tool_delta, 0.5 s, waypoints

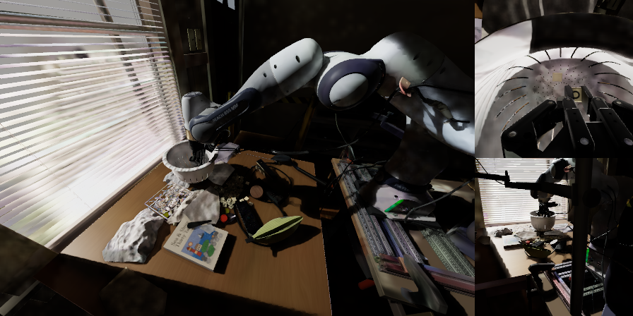R -187 498 561, -8 100 2, -25 0 -97, 18. Camera 601, 1 63 78, 100 -1 0

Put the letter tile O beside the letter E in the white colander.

R493501548500497502482
